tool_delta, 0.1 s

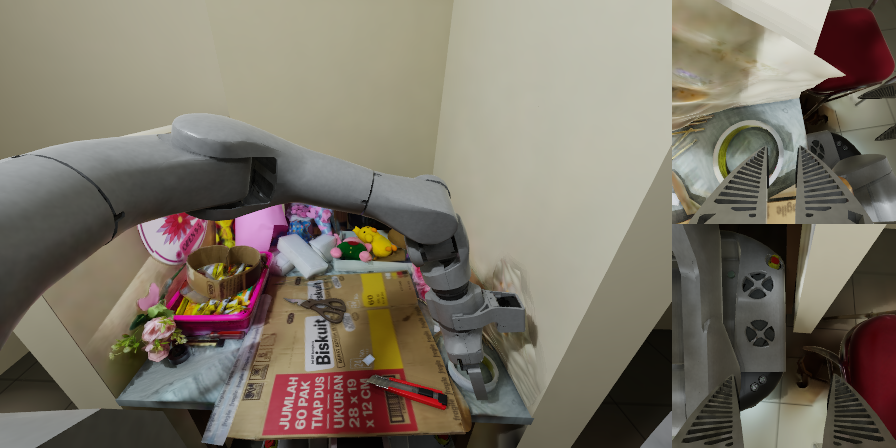R 291 733 53, -1 94 34, 100 0 2, 119. L 253 532 327, 33 94 -8, -21 -1 -98, 37. Base. Camera 567, -2 46 89, 100 5 0

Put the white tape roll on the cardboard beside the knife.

R500500500 L499499505501500500496 B500500500
